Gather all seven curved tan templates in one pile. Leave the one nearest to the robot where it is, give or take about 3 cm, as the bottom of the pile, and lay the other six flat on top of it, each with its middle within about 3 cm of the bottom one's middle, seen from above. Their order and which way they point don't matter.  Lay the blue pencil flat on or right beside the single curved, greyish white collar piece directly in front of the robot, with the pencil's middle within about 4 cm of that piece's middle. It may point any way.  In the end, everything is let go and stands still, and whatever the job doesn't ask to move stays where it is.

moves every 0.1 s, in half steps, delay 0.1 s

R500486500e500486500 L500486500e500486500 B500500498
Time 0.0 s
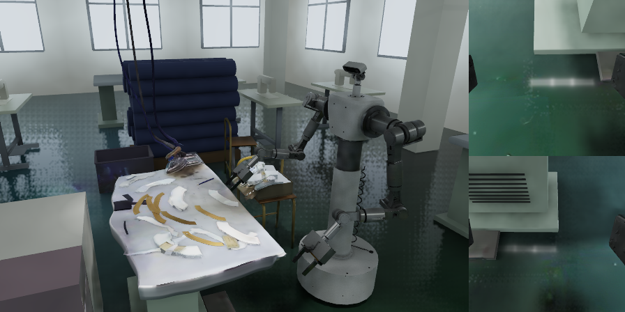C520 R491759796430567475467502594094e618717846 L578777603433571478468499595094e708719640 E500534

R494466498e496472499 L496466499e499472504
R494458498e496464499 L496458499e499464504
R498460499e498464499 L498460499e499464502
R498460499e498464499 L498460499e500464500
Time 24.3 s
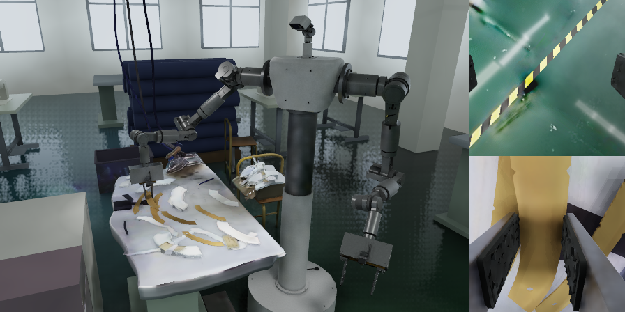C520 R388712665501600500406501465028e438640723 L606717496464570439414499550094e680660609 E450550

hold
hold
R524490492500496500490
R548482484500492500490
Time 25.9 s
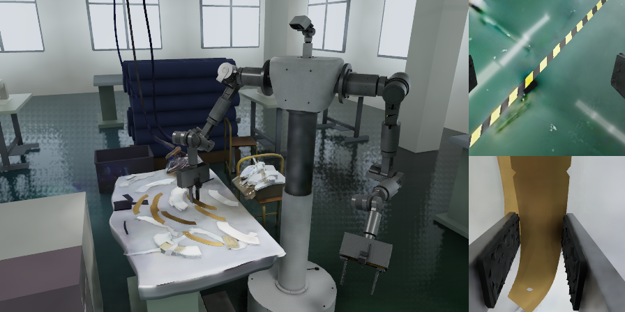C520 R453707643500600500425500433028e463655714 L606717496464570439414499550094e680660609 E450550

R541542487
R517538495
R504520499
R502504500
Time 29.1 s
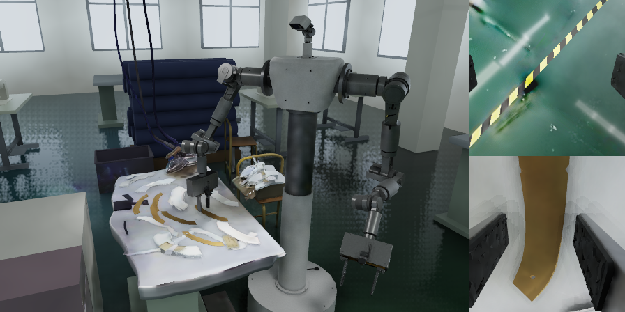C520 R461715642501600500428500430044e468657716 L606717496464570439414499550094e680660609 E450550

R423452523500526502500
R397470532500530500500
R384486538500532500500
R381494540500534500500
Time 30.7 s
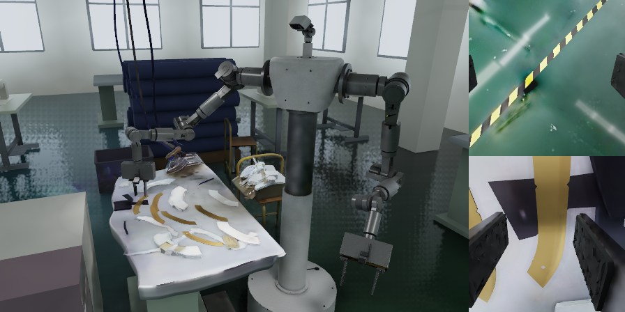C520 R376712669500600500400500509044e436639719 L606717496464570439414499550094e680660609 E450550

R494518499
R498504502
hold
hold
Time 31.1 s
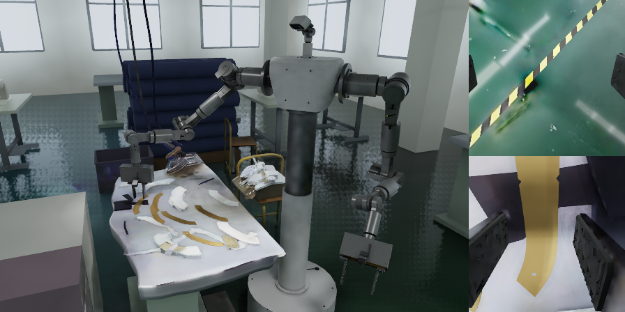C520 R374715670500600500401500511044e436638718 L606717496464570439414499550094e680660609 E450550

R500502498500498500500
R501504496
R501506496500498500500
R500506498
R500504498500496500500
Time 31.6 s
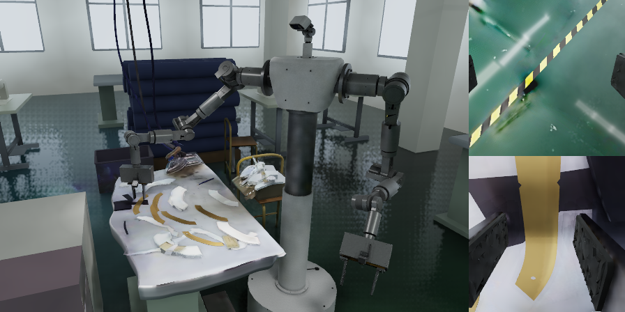C520 R374716669500600500400500509044e436638717 L606717496464570439414499550094e680660609 E450550

R501504496
R499506496
R499506496500498500500
R501506496
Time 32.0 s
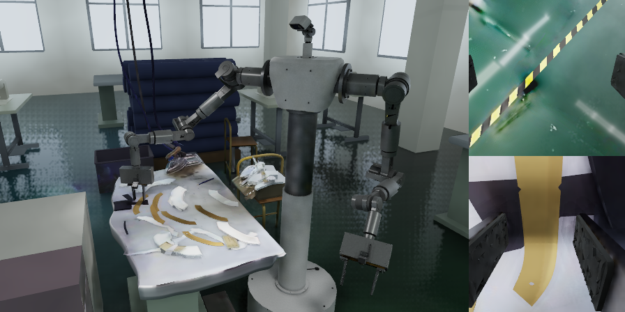C520 R374718669500600500400500507044e436638717 L606717496464570439414499550094e680660609 E450550

R501504496500498500500
R500504498
R500506500
R500506500
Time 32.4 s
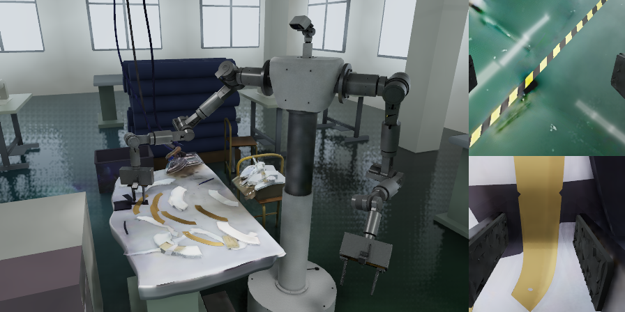C520 R374719668500600500400500506044e436639716 L606717496464570439414499550094e680660609 E450550

R500506500
hold
R500504500
R500506500
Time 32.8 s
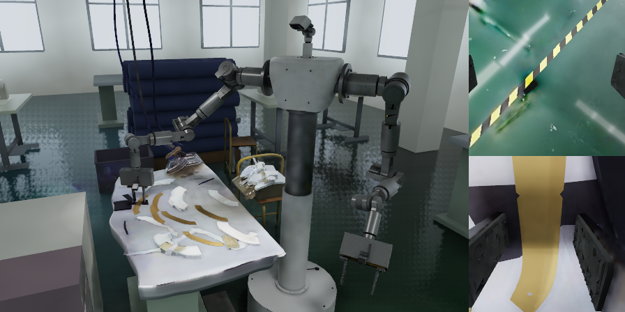C520 R374720668500600500400500506044e436639716 L606717496464570439414499550094e680660609 E450550

R500504500
R500504500
R500506500
R500500500
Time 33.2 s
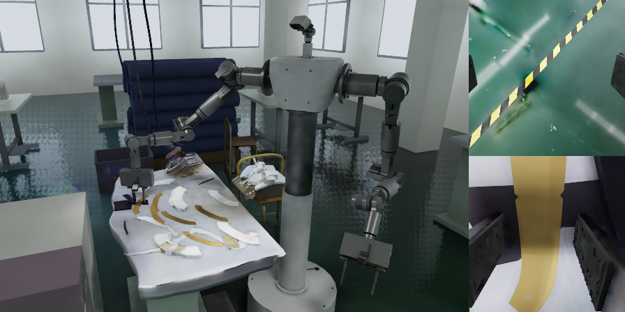C520 R374721668500600500400500506044e436639716 L606717496464570439414499550094e680660609 E450550

R500500500
hold
R500498500
R500496502
hold
R500498500500500500460
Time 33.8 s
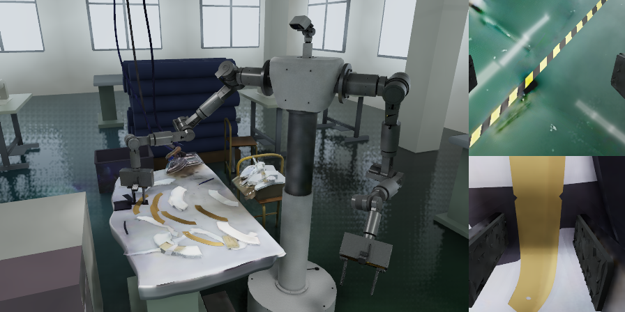C520 R374721668500600500400500506044e436639716 L606717496464570439414499550094e680660609 E450550

R500500500500500500460
R500500500500500500474
R500498500500500500474
R500498500500500500474
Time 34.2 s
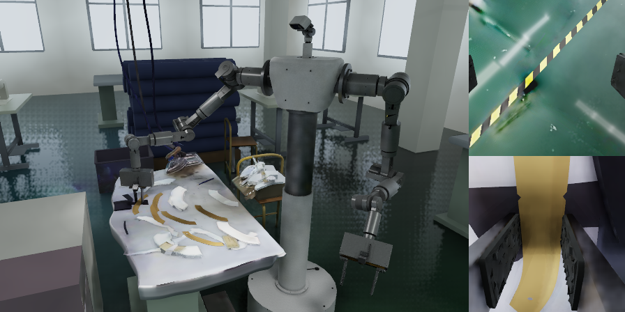C520 R374721668500600500400500506026e436639716 L606717496464570439414499550094e680660609 E450550

R500490500
R500480500
R500458500
R500440500
R500460502
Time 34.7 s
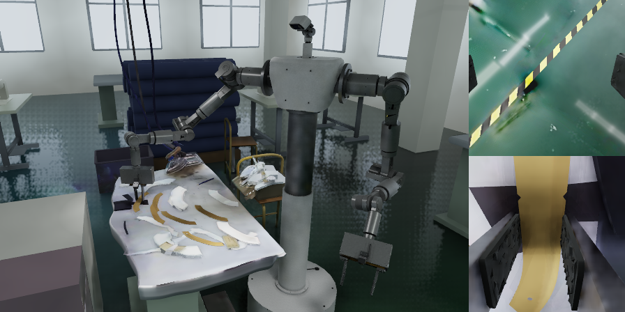C520 R375715668500600500400500505026e436638716 L606717496464570439414499550094e680660609 E450550

R500488500
hold
hold
R526492492500494500490
R549486484500486500490
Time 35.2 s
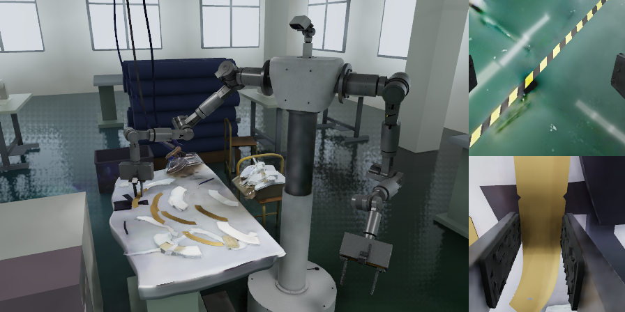C520 R375711667500600500400500505026e436638717 L606717496464570439414499550094e680660609 E450550

R584482474500474500490
R609482467500468500490
R622488463500466498490
R622492463500466498490
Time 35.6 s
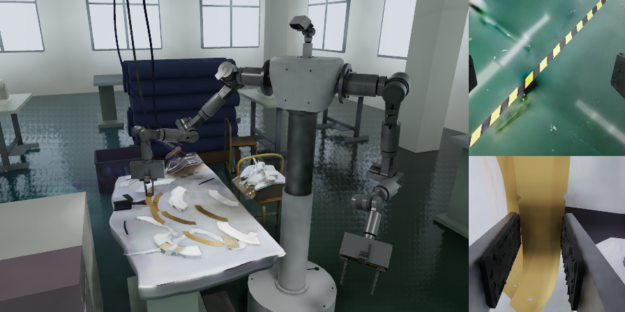C520 R393707662499600500401499486026e442643720 L606717496464570439414499550094e680660609 E450550

R620496462500466500490
R620498462500466500490
R620500462500466498490
R622500463500464500490
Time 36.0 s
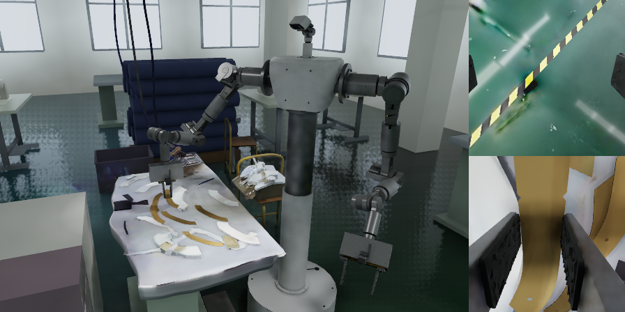C520 R419706653500600500407500462026e451649720 L606717496464570439414499550094e680660609 E450550

R620500462500464500490
R620500462500466500490
R620506462500466500490
R620512462500466500490
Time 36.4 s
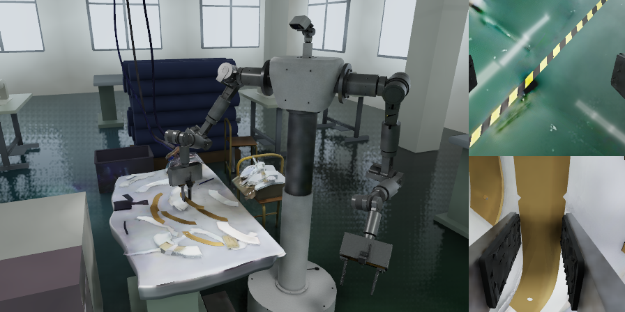C520 R444707645500600500420500440026e460653717 L606717496464570439414499550094e680660609 E450550

R595532470500476500490
R569550476500486500490
R539548489500494498490
R517538497
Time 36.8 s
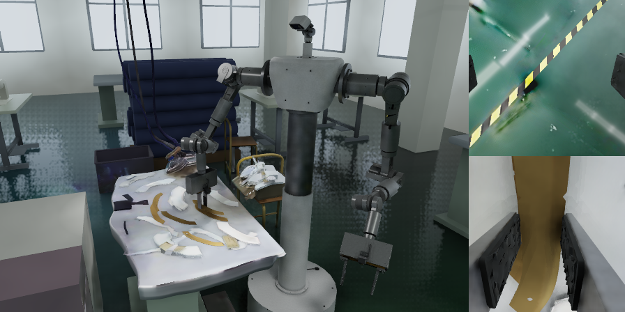C520 R462714640500600500430500428026e468657714 L606717496464570439414499550094e680660609 E450550

R506524499
R502514498
R500506500
hold
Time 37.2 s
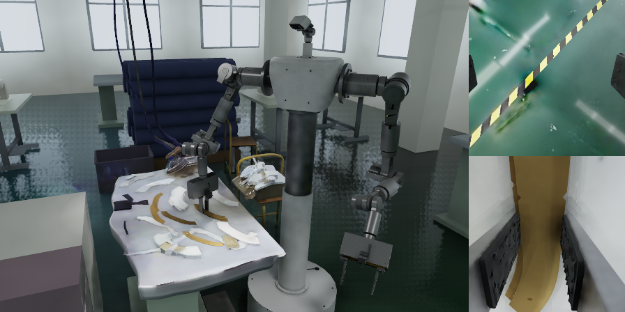C520 R463719639501600500431500428026e470657714 L606717496464570439414499550094e680660609 E450550

hold
hold
R500498500500500500518
R500498500500500500518
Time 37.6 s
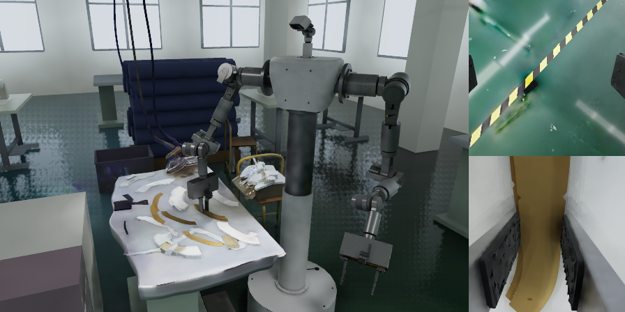C520 R463719640501600500431500428029e470657715 L606717496464570439414499550094e680660609 E450550

R500500500500500500512
hold
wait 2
R498482500
R496466497500498500500
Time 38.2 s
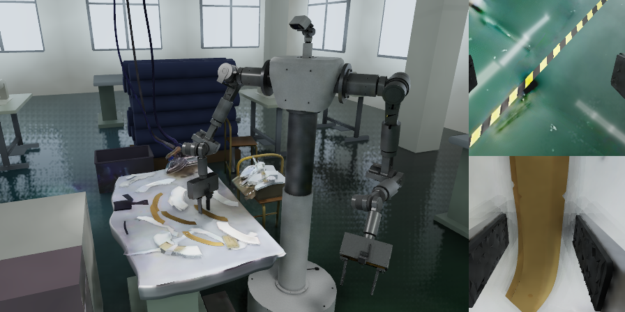C520 R463718640501600500431501428044e469657714 L606717496464570439414499550094e680660609 E450550

R480452488500494502500
R461442477500492502500
R432454462500490500500
R407468449500486500500
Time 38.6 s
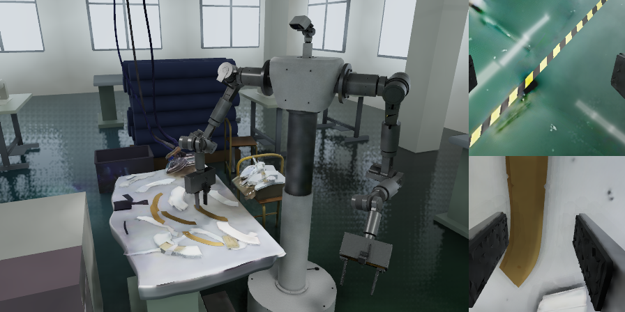C520 R458709636501600500435501424044e464655709 L606717496464570439414499550094e680660609 E450550

R396486443500488502500
R397500441500488502500
R417520451500490500500
R436534462500492500500
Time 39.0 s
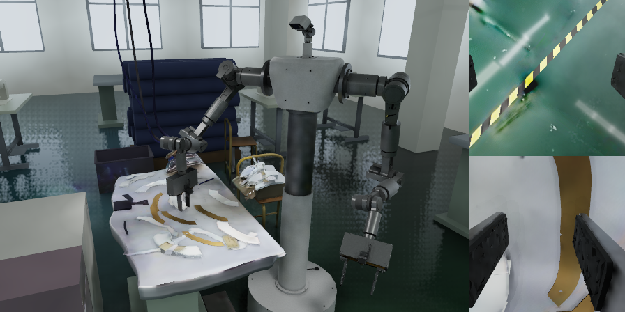C520 R437708625500600500442500418044e453649698 L606717496464570439414499550094e680660609 E450550

R463536479
R485532491500498500500
R496518497
R498504500
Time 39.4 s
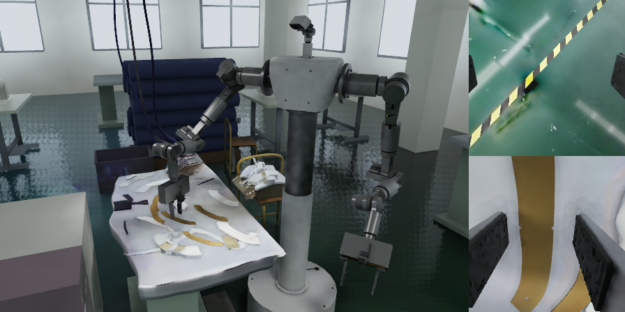C520 R430715622500600501445501417044e451647695 L606717496464570439414499550094e680660609 E450550

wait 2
R500502500
R500506502
R500506502
R502506502
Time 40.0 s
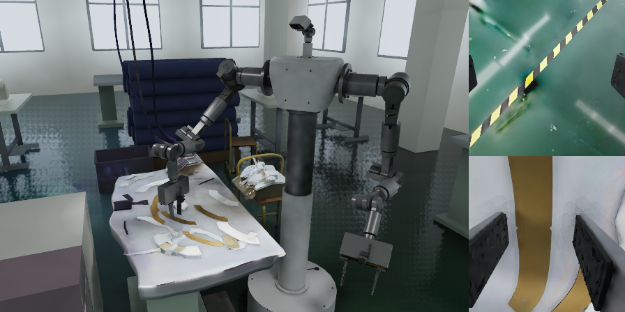C520 R430715621500600500445500416044e451647695 L606717496464570439414499550094e680660609 E450550

R501506504498500502500
R499506504
R499506504
R500506502
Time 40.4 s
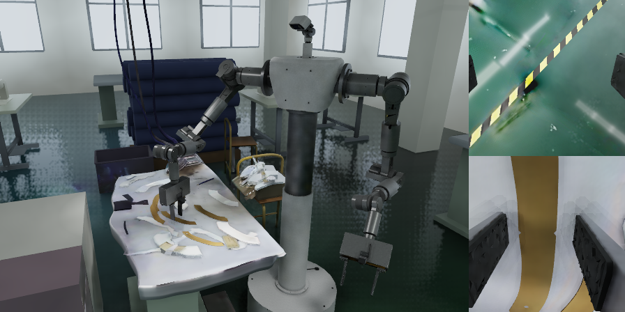C520 R431717622499600500445499416044e451648696 L606717496464570439414499550094e680660609 E450550

R500506502
R500506502
R500506502
R500506502
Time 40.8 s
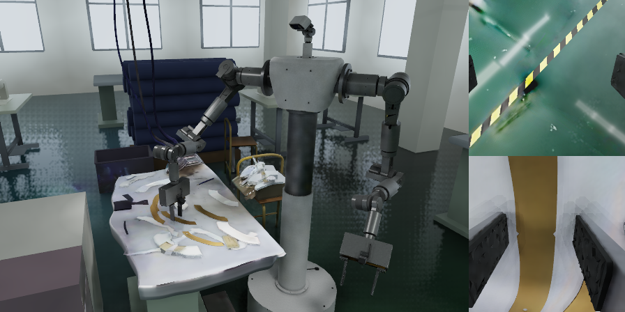C520 R431718622499600499445499416044e452648697 L606717496464570439414499550094e680660609 E450550

R500506500
R500506500
R500504500
R500504500
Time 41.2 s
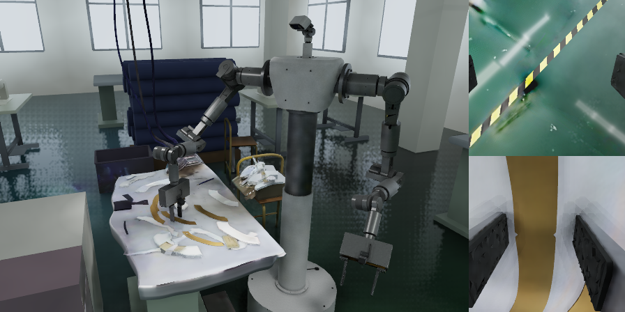C520 R430719622499600499445499416044e452648697 L606717496464570439414499550094e680660609 E450550

R500506500
R500506500
R500506502
R500506502
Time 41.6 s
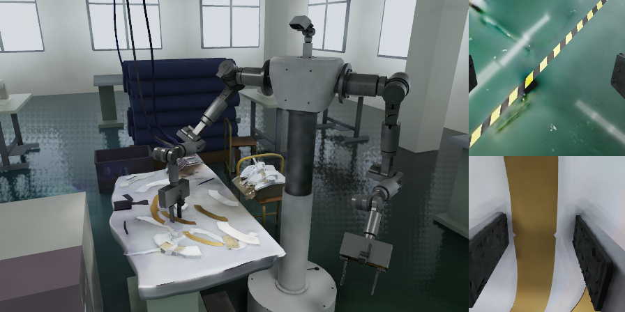C520 R430720622499600499445499417044e452648697 L606717496464570439414499550094e680660609 E450550

R500504500
R500500500
hold
R500498500
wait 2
R500498500500500500460
R500498500500500500460
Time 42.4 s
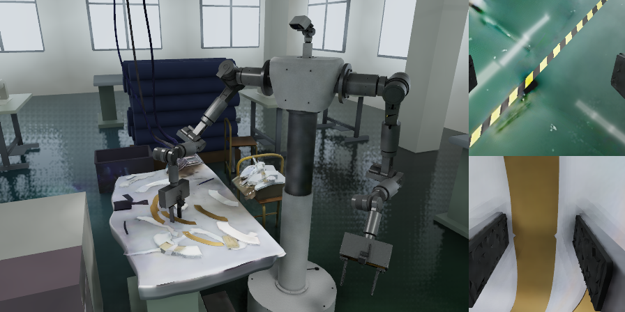C520 R430721622499600499445499416036e452648697 L606717496464570439414499550094e680660609 E450550

R500500500500500500473
R500500502500500500473
R500498500500500500473
R500488500
R500480500
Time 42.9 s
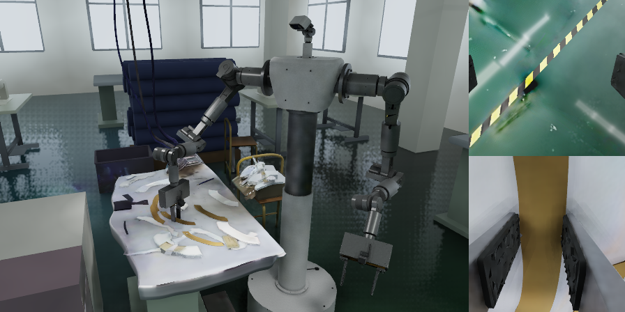C520 R430720623499600500445499416027e452648697 L606717496464570439414499550094e680660609 E450550

R500458500
R500440500
R500460500
R500488500
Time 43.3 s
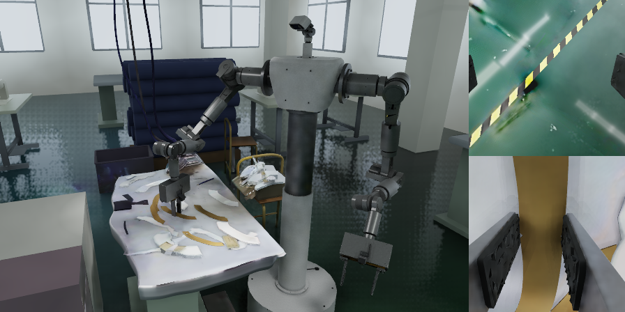C520 R431712622499600499445499416027e451647697 L606717496464570439414499550094e680660609 E450550

hold
hold
R523488508500502500490
R546478516500506500490
R582478531500508498490
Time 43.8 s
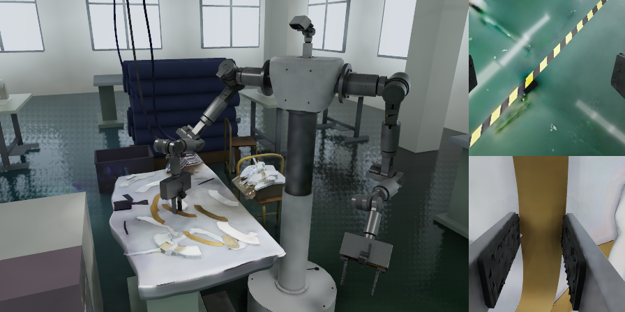C520 R433710623499600499444499417027e452648698 L606717496464570439414499550094e680660609 E450550

R609480538500510498490
R619494541502512498490
R619508541502512500490
R594530533500508500490
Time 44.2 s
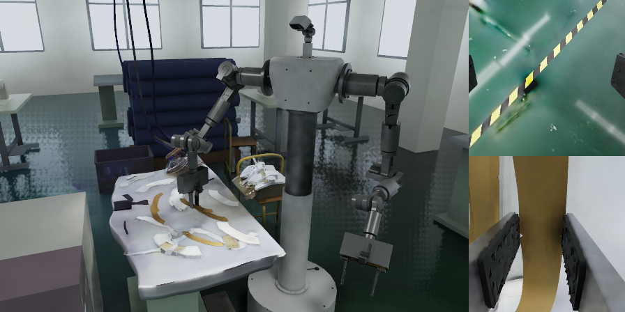C520 R455707631499600500437499423027e461653703 L606717496464570439414499550094e680660609 E450550

R570550527500506498490
R540548515
R517538507
R506524501
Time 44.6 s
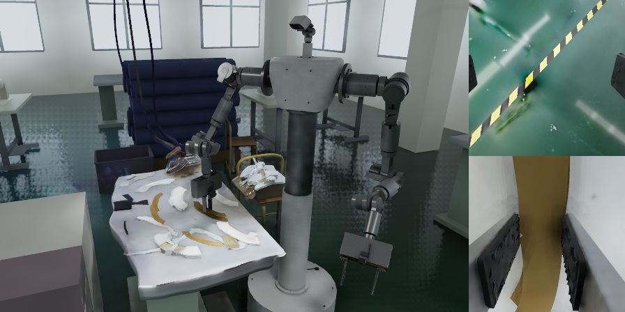C520 R467716636500600500434501425027e471657709 L606717496464570439414499550094e680660609 E450550

R502514500
R500506500
hold
hold
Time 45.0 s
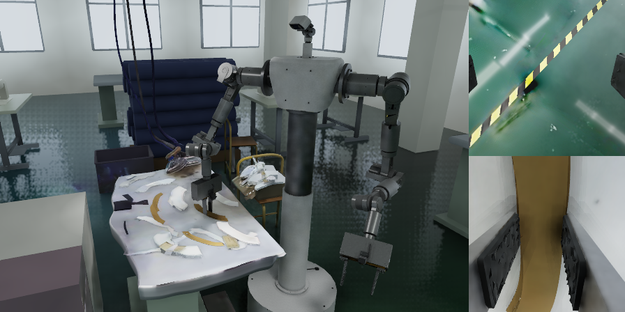C520 R467718635500600500433500425027e471657710 L606717496464570439414499550094e680660609 E450550

hold
R500498500500500500517
R500498500500500500517
R500500500500500500511
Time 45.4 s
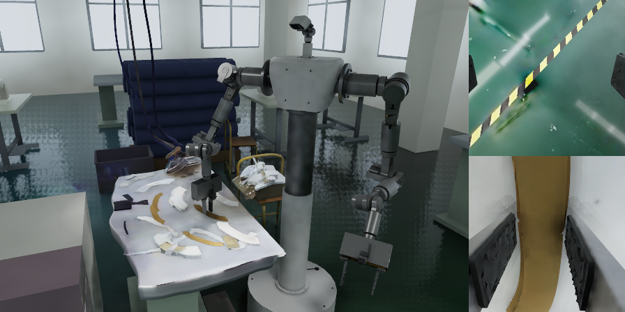C520 R467718635500600500433500425033e471657710 L606717496464570439414499550094e680660609 E450550

hold
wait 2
R498482502
R496464501
R473450501500508500500
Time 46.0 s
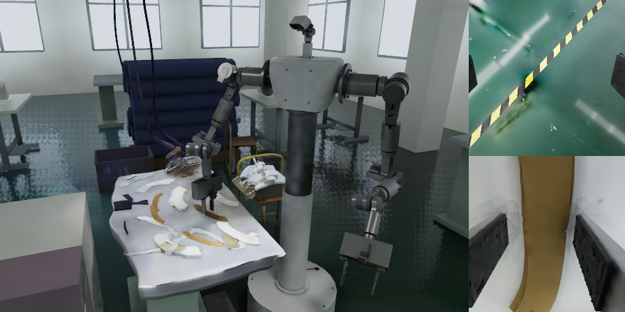C520 R468716636500600501434501425044e471657710 L606717496464570439414499550094e680660609 E450550

R449444499500514500500
R413458497500518500500
R389474499500520500500
R376488500500522502500
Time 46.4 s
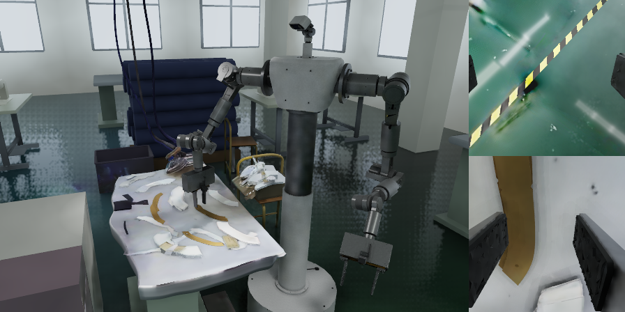C520 R455707635501600501426501432044e464655707 L606717496464570439414499550094e680660609 E450550

R376496498500522502500
R376498498500522500500
R376496498498522500500
R374500498498522502500
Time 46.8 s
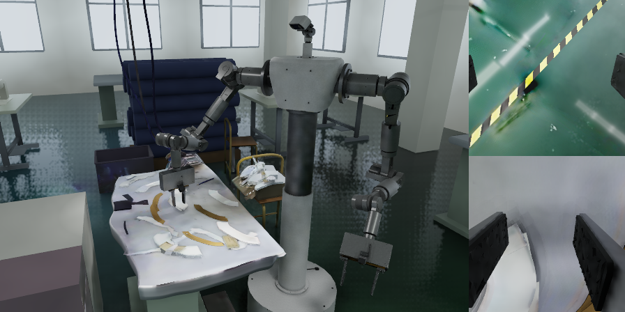C520 R429707635500600501417501445044e453649705 L606717496464570439414499550094e680660609 E450550

R376504498500522502500
R399520498500518500500
R419534498500516500500
R453536500500508500500
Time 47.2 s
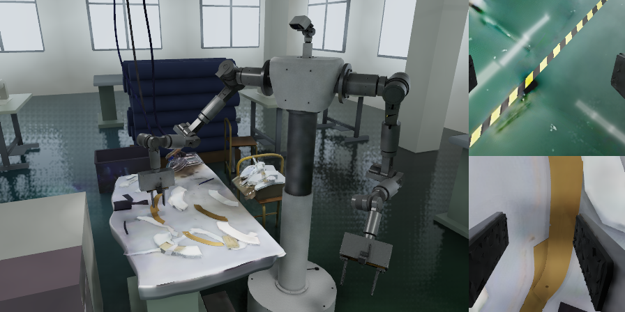C520 R406710635500600500409500458044e444644701 L606717496464570439414499550094e680660609 E450550

R482534501
R496520499
R498506500
hold
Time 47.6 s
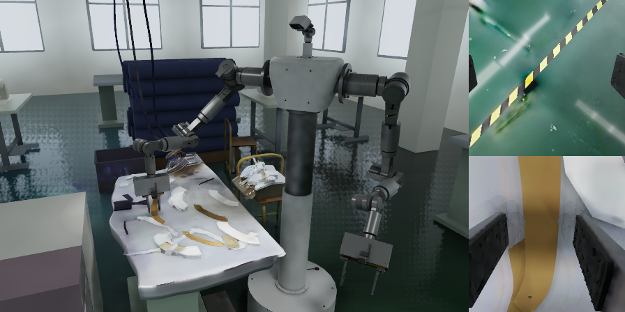C520 R401715635500600500408500460044e443643700 L606717496464570439414499550094e680660609 E450550

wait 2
R502502500
R502504500
R500506500500502500500
R500506500
R502506500
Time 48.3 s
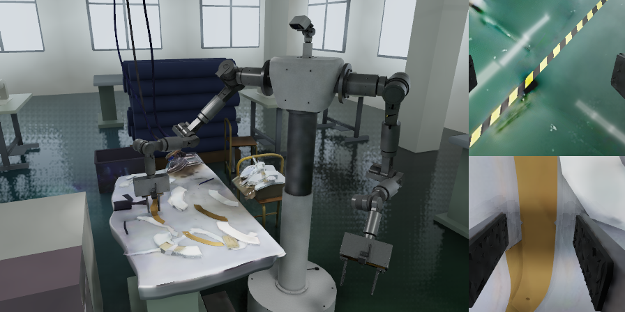C520 R401716635500600500408500460044e443643700 L606717496464570439414499550094e680660609 E450550

R500506500500502500500
R500508500
R500506500
R500504500
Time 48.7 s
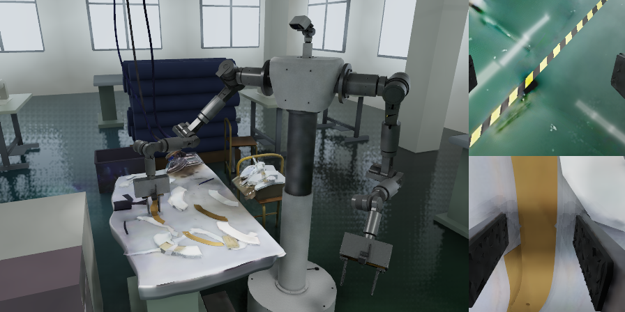C520 R401717635500600500408500461044e444643700 L606717496464570439414499550094e680660609 E450550

R500504500
R500506500
R502506500
R500506500
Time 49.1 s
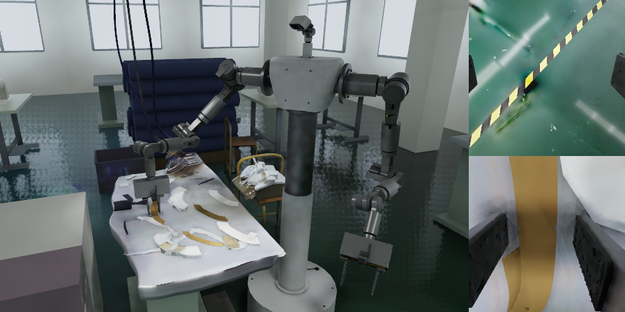C520 R401718635500600500408500461044e444643700 L606717496464570439414499550094e680660609 E450550

R500504500
R500504500
R500506500
R500504500
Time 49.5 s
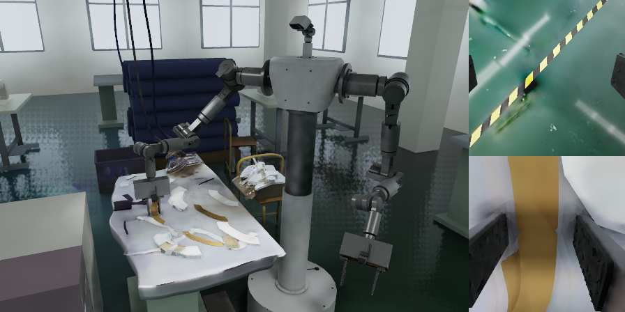C520 R401720635500600500408500461044e444644700 L606717496464570439414499550094e680660609 E450550

R500504500
R500506500
R502506500
R500506500
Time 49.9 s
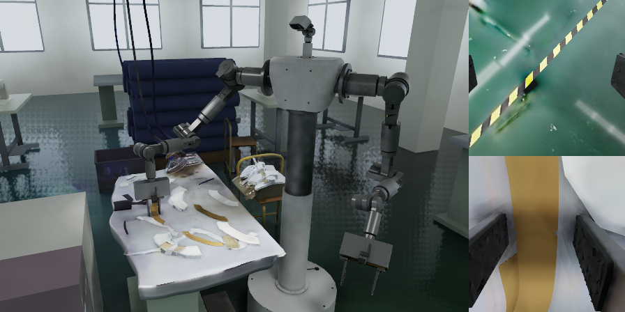C520 R401721635500600500408500461044e444644700 L606717496464570439414499550094e680660609 E450550

R500500500
R500500500
R500500502
R500498500
R500496500
R500496502
hold
R500498500500500500460
R502498500500500500460
R500500500500500500474
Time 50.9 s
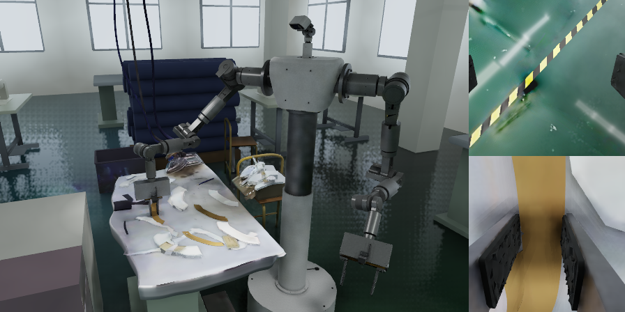C520 R401721635500600500408499461026e444644700 L606716496464570439414499550094e680660609 E450550

R500500500500500500475
R500498500500500500475
R500490500
R500480500
R500458500
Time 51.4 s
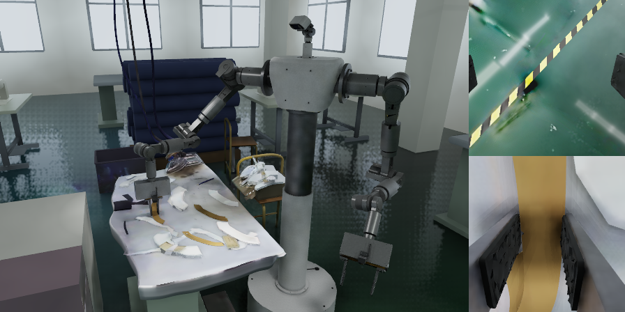C520 R402720635500600500408500461026e444644700 L606716496464570439414499550094e680660609 E450550

R500440500
R498460500
R500488500
hold
